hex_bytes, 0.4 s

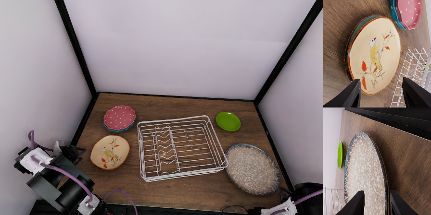R 563 812 229, 6 45 89, 25 86 -45, 27. L -350 730 361, 43 65 63, 49 -75 44, 44. Camera 859, 2 74 67, 100 -2 0

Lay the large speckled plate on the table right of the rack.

86465D7547FA8048047B68008008008008008007BE
